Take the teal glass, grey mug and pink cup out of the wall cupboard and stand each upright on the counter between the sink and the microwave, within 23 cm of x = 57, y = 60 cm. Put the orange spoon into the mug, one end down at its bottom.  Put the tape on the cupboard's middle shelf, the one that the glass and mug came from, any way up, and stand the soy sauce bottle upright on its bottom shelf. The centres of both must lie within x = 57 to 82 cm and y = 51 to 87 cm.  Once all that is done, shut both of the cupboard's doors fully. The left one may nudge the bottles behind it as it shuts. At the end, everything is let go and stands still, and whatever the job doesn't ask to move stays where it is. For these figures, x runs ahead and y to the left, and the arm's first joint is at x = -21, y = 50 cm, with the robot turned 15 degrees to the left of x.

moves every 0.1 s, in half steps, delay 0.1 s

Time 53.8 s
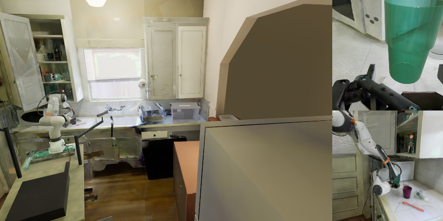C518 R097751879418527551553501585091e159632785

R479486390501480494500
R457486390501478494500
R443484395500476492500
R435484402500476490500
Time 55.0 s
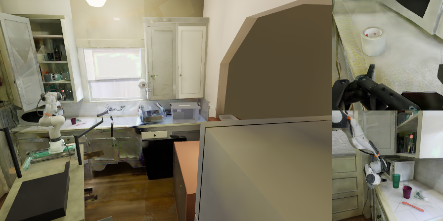C518 R069751851413540529531499595091e150625775

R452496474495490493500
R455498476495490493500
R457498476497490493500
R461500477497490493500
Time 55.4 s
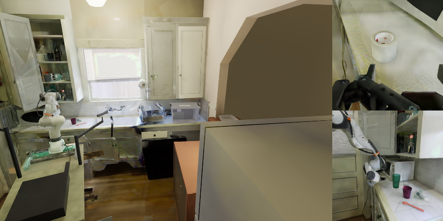C518 R062750848413543525527499596091e148625774

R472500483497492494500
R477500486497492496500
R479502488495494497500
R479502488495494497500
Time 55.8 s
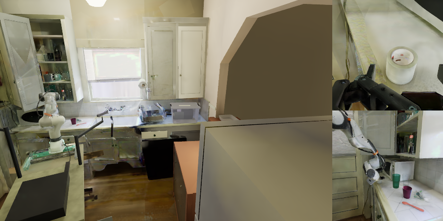C518 R058750846414545523525499597091e146625773

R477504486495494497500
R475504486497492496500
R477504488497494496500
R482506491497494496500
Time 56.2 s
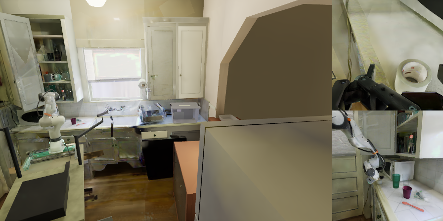C518 R055750844414546521523499597091e145625773

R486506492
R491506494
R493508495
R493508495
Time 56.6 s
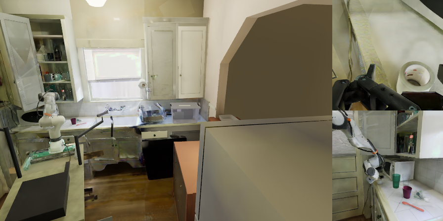C518 R054749844414547521523499597091e145625773

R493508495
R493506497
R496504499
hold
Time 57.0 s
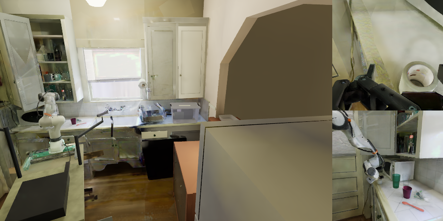C518 R053750843414548519521500598091e144626773

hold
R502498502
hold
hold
